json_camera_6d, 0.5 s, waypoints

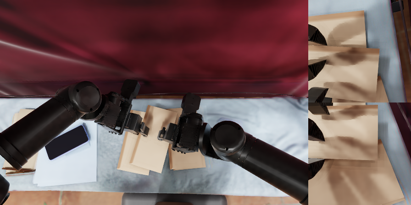R 47 132 753, -23 24 94, 93 34 14, 32. L -47 110 768, 32 39 86, 91 14 -40, 26. Camera 797, -4 -33 -94
{"right": {"position": [0.047, 0.132, 0.753], "rotation": [0.283, -0.910, 0.304, 0.930, 0.337, 0.145], "gripper": 0.032}, "left": {"position": [-0.047, 0.110, 0.768], "rotation": [0.278, -0.909, 0.311, 0.906, 0.141, -0.400], "gripper": 0.026}}

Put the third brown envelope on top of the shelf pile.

{"right": {"position": [-0.004, 0.139, 0.765], "rotation": [0.215, -0.927, 0.308, 0.932, 0.289, 0.219], "gripper": 0.030}, "left": {"position": [-0.091, 0.125, 0.775], "rotation": [0.216, -0.924, 0.316, 0.916, 0.080, -0.393], "gripper": 0.025}}
